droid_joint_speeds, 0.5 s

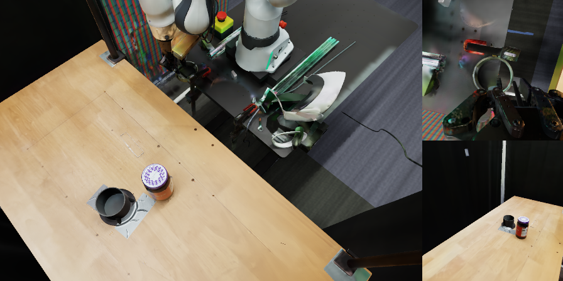R joints -28 -3 -3 -172 0 163 47, 228 -136 49, -13 6 -99, 97 21 -11, 35. Camera 585 424 785, -30 -33 -89, -75 66 1

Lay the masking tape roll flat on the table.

[-0.04, 0.06, 0.04, 0.01, 0.04, 0.06, -0.04, 0.60]
